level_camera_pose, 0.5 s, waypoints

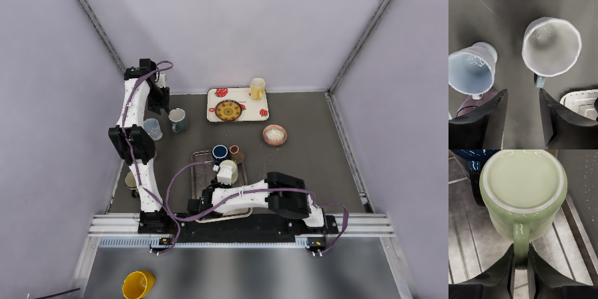R -25 785 265, 18 50 85, 98 -1 -21, 13. L -305 675 582, 1 94 34, 100 -1 0, 39. Camera 852, -3 88 48, 100 4 0
R494696316518550585598499479013 L424669395501594534600499500039

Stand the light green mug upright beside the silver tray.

R493679318515548586598504480000 L424669395501594534600499500040
